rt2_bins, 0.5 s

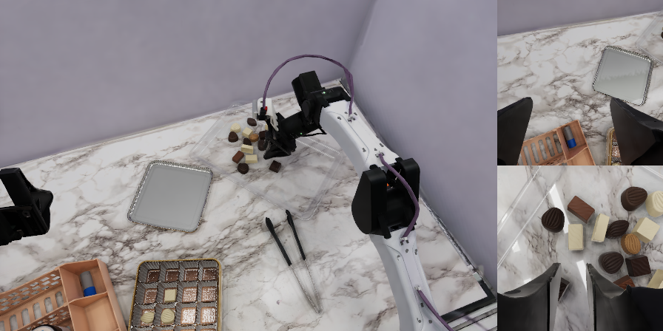R 568 -217 56, 24 75 -62, 95 -32 -2, 26. L 434 251 336, 89 -18 -42, -19 -98 1, 87. Camera 122 -9 765, 50 -18 -85, -33 -94 0

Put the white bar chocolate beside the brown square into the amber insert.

0 128 128 128 128 128 128 179 128 128 128 128 128 128 0
